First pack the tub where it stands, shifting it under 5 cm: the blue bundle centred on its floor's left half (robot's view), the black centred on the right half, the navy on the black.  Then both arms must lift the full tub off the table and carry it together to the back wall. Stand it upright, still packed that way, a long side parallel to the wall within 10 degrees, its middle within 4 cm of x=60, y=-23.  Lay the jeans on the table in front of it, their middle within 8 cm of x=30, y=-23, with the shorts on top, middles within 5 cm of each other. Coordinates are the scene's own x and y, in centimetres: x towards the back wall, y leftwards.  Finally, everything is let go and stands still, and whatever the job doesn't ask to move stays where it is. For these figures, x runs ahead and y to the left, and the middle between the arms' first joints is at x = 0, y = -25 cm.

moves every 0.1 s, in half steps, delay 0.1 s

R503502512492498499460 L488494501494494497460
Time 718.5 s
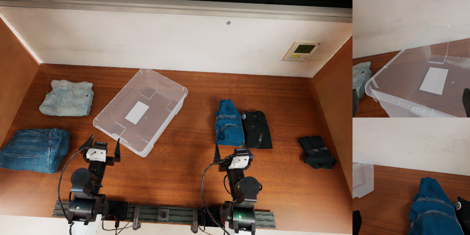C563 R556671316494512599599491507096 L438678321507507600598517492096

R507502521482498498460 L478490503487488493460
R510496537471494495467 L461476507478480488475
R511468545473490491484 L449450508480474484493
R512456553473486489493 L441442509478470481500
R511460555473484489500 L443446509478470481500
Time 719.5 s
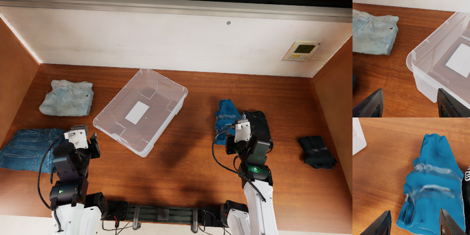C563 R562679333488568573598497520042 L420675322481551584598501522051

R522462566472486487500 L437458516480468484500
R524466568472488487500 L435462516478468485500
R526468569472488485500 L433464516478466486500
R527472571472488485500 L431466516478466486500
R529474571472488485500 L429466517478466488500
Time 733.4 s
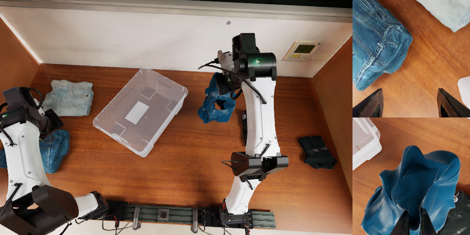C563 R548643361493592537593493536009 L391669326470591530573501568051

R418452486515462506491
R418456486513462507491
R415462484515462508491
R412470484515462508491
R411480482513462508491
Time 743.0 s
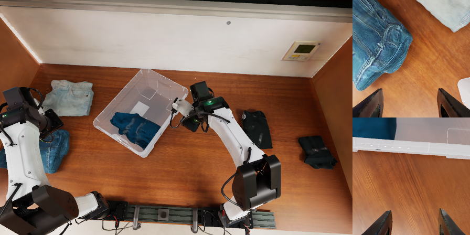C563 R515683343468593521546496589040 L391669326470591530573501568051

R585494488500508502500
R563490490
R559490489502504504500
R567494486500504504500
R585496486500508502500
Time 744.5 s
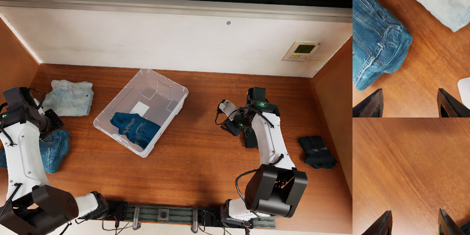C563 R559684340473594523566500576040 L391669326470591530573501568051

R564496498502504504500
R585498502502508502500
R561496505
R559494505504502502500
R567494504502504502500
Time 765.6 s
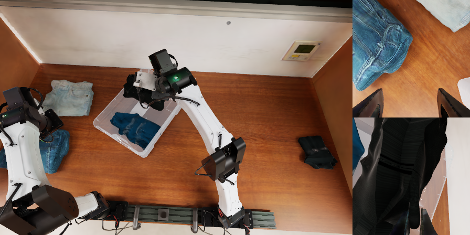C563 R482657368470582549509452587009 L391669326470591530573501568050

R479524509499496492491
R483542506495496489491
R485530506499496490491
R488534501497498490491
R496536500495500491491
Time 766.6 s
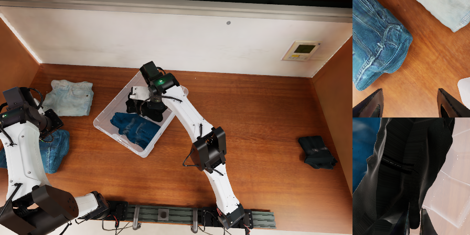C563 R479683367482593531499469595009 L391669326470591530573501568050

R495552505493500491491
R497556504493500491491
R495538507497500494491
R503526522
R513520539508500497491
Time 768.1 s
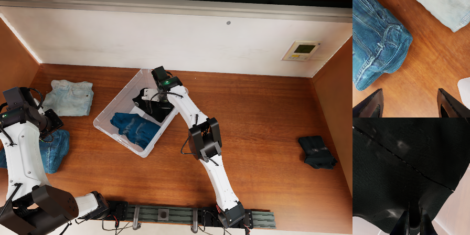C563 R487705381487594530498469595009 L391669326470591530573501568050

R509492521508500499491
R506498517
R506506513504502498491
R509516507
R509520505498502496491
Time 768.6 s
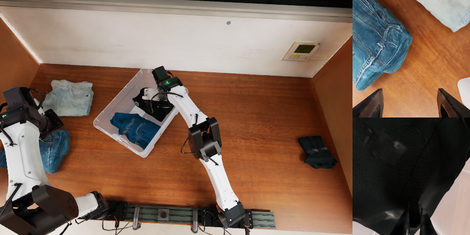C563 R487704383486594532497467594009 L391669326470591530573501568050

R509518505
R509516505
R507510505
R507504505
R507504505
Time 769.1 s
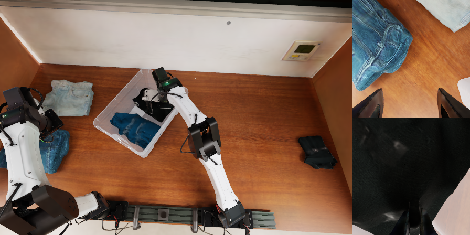C563 R487707383486594531497468595009 L391669326470591530573501568050

R507504505
R507504505
R507502505
R507498505
R504496503
R504496503
R504498503
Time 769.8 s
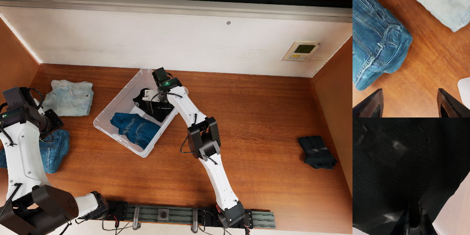C563 R487707383486594531497468595009 L391669326470591530573501568050

R502498504
R502498504
hold
hold
hold
R500498500502500500533
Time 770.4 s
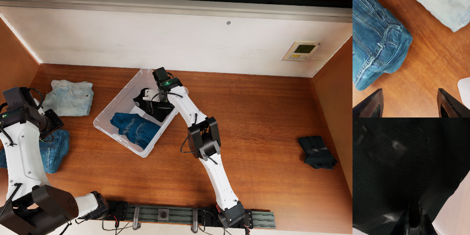C563 R488707383487594531498468595009 L391669326470591530573501568050

R500498500502500500533
R500498500500500500522
R499502490
R495502493
R495502495
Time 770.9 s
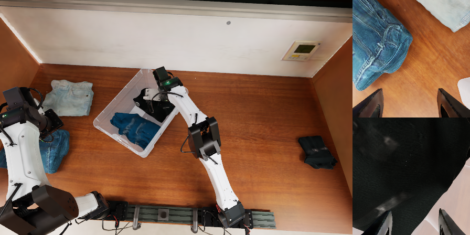C563 R488707384488594532498467594041 L391669326470591530573501568050

R496474497502498502500
R496446497507498505500
R494398499515498508500
R494352499522498512500
R492358503522498512500
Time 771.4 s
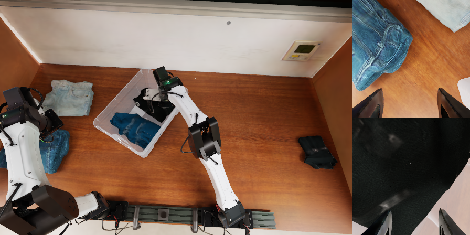C563 R489703382488594532498468595041 L391669326470591530573501568050

R512348501526508517500
R533354492524516517500
R562388476516526516500
R578422477512534517500
R581458472506536513500
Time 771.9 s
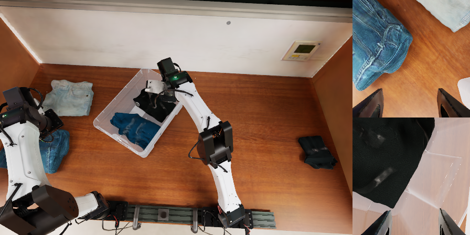C563 R496683381484588544509457590041 L391669326470591530573501568050

R581478468501538512500
R581478466501538512500
R579470468503538512500
R581464470506540513500
R587468467503540512500
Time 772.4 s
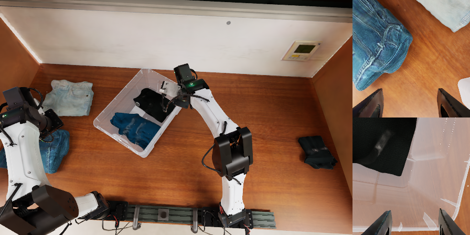C563 R512684374489589544531461587041 L391669326470591530573501568050

R583476472503540512500
R581474472505538511500
R579474468505538511500
R577472469505538511500
R579474470507538511500
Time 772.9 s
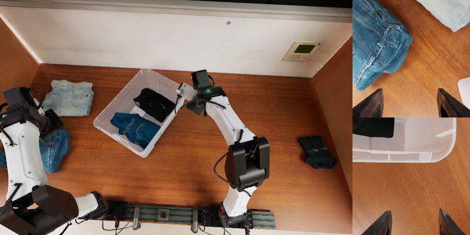C563 R529684368496590543552465578041 L391669326470591530573501568050

R581476470508538513500
R579478468505538511500
R577478471505538511500
R577480469505538511500
R575482469505536511500
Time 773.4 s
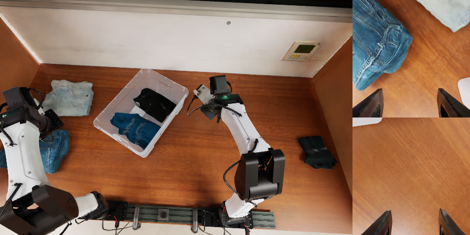C563 R546684362502590543571469563041 L391669326470591530573501568050

R577480469505536511500
R575482467505536511500
R571482467505534511500
R572484465505534511500
R572486463503536512500
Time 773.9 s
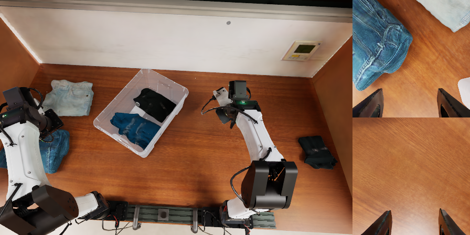C563 R563684356508591541585472544041 L391669326470591530573501568050

R568488464503534512500
R566488464503532512500
R568490464503532512500
R564490464503532512500
R564490464506532513500
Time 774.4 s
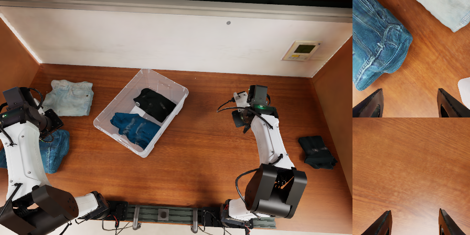C563 R581685349514592537594477523041 L391669326470591530573501568050

R564490464506532513500
R562488464506532513500
R562488466505532511500
R565488468505532511500
R563488472505532511500
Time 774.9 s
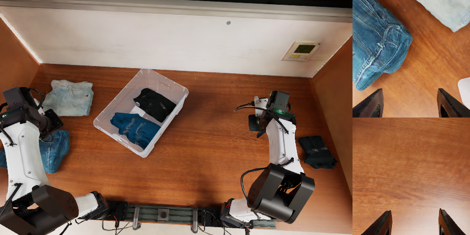C563 R597686341516593532598483501041 L391669326470591530573501568050

R566486476505532511500
R570486481505532511500
R571488485507532509500
R571490485505532509500
R573490483505532509500
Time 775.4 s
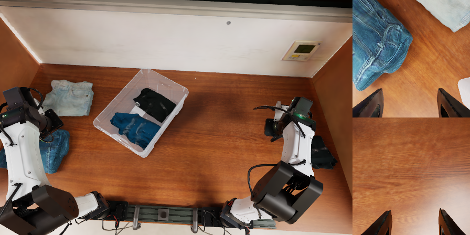C563 R612686334517595526597488479041 L391669326470591530573501568050

R573490485507532509500
R575490483507532509500
R575490483505534509500
R573490485505532507500
R575492485505534507500
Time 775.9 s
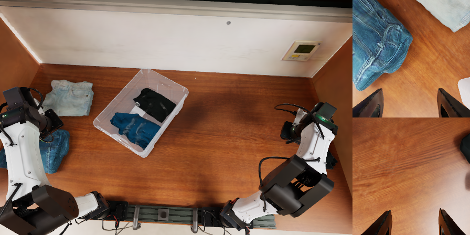C563 R626687328517596521591492460041 L391669326470591530573501568050

R576492483505534507500
R576492483505534507500
R578492481505534507500
R580492482505534505500
R578492483505534505500
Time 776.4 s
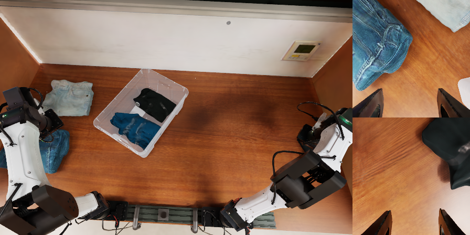C563 R644687321516598515579497439041 L391669326470591530573501568050

R575494483505532505500
R567494484504530503500
R559494489504526502500
R549494492504522502500
R538492495504518502500
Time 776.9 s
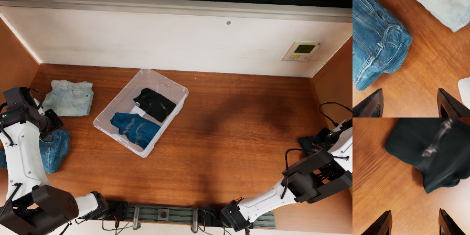C563 R656688316514598512567500425041 L391669326470591530573501568050

R532492496504516500500
R530492496504514500500
R528494497502512500500
R526496497502512500500
R524496497502510500500
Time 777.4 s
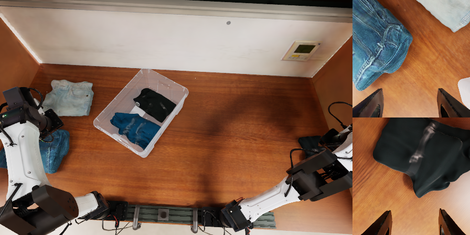C563 R661688315513599511561501421041 L391669326470591530573501568050

R524494497504510500500
R524494497504510498500
R518494500504508498500
R512494503502506498500
R508494503
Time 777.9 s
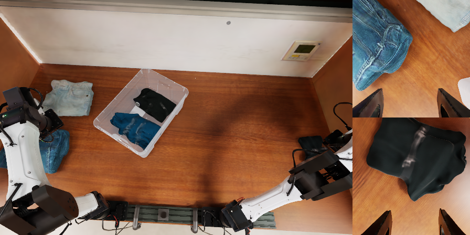C563 R663688314512599510558501418041 L391669326470591530573501568050

R509496505
R507496505
R506496503
R506496503
R504496503
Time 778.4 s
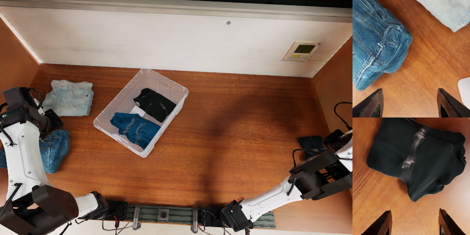C563 R664688314513599511557501418041 L391669326470591530573501568050

R502498502
hold
hold
R502528502
R504556503498498502500
R496586498495498509500
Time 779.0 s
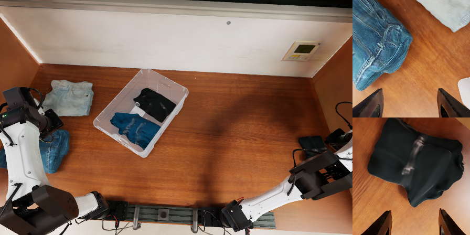C563 R666689316516598513557501418041 L391669326470591530573501568050

R492602497493498511500
R489602495493498513500
R487596493493498511500
R487590495495498509500
R489576495495498507500
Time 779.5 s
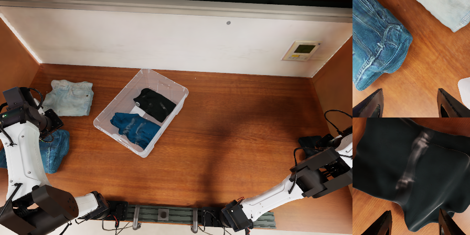C563 R668706316514598511556501417041 L391669326470591530573501568050

R489568495495498507500
R489546495497498506500
R485530494497498506500
R485520494497498506500
R485520494497498504500
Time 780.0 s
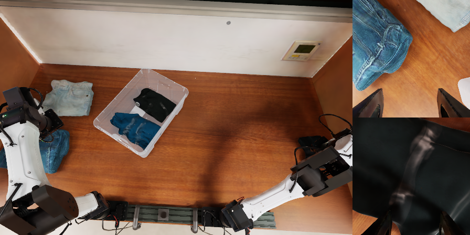C563 R668713316513599511556501417041 L391669326470591530573501568050

R485520494497498504500
R485520494497498506500
R485518494497498506460
R485516494497498504460
R485520494497498506482
R485518494497498506491
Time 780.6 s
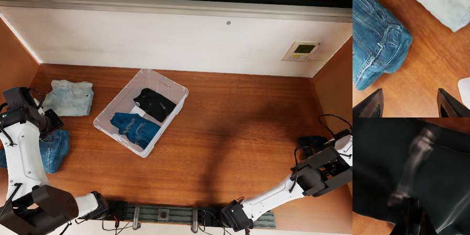C563 R668713316513599511556501417009 L391669326470591530573501568050

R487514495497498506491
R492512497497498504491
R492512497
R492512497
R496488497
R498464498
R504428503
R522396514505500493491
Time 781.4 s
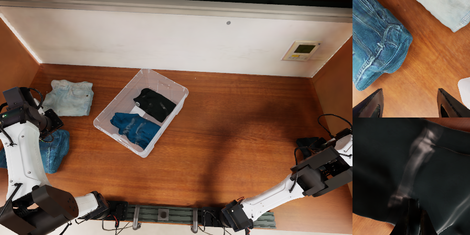C563 R663712314505600506557502418009 L391669326470591530573501568050

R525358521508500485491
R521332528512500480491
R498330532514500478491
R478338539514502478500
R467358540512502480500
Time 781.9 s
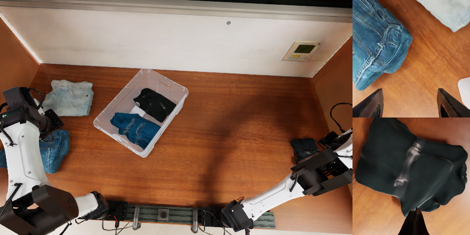C563 R659694314499600503557503418000 L391669326470591530573501568050

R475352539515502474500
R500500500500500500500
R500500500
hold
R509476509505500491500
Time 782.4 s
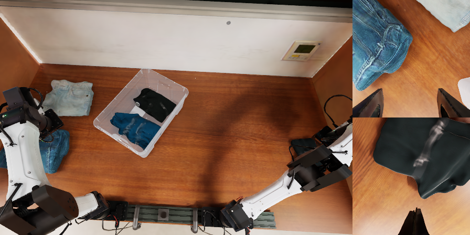C563 R653693316493600499558503419000 L391669326470591530573501568050

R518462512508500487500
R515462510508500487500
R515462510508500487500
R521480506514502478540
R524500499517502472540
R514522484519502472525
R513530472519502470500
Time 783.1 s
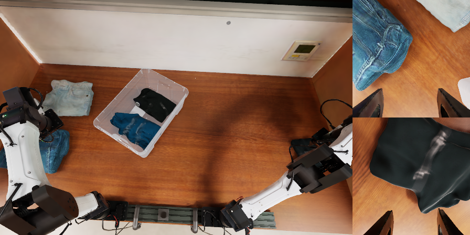C563 R656699318504600506559503419040 L391669326470591530573501568050

R509514473513502476500
R506514481508502485500
R511516495508500485500
R516514498508502487500
R516508498505502491500
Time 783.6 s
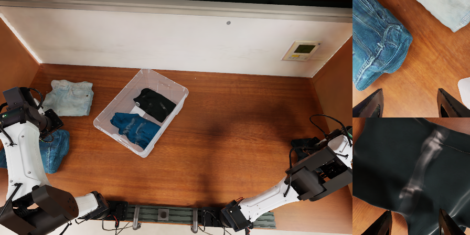C563 R656711314512599511558502419041 L391669326470591530573501568050

R518490502505502491500
R514486500503500494500
R510488499503500496500
R510488499503500496500
R510488499503502496500
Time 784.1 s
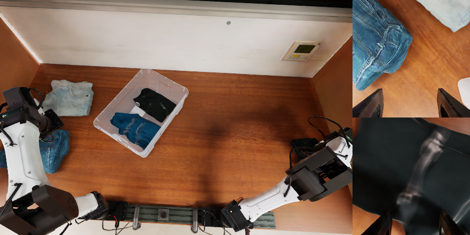C563 R657712315514598512558502419041 L391669326470591530573501568050

R510488499503502496500
R508488499502502496460
R506488499502502496460
R504488502502500496483
R502490502502500498491
